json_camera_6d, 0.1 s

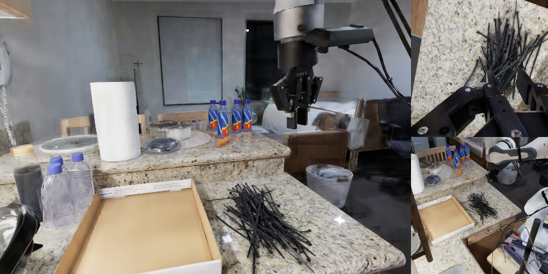R 201 -35 487, 12 94 32, -85 26 -46, 29. Camera 394, -2 -97 -24
{"arm": {"position": [0.201, -0.035, 0.487], "rotation": [0.513, 0.214, -0.831, -0.850, 0.265, -0.456], "gripper": 0.029}}

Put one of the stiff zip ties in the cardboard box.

{"arm": {"position": [0.153, 0.034, 0.513], "rotation": [0.470, 0.133, -0.873, -0.854, 0.320, -0.411], "gripper": 0.019}}
